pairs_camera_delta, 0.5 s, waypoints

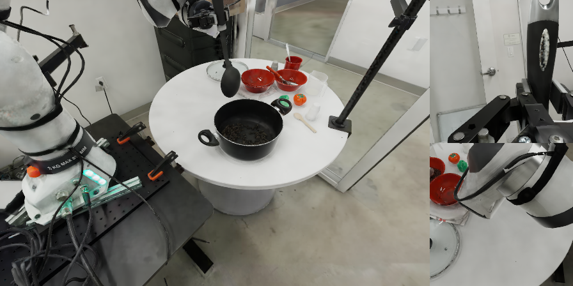R 13 -319 469, 37 56 -74, -90 41 -14, 26. Camera 550, -4 -65 -76

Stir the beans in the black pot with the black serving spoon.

position x=+2 y=+0 z=+0 rotation rx=-0.1 ry=+0.5 rz=+0.1 grip=-26
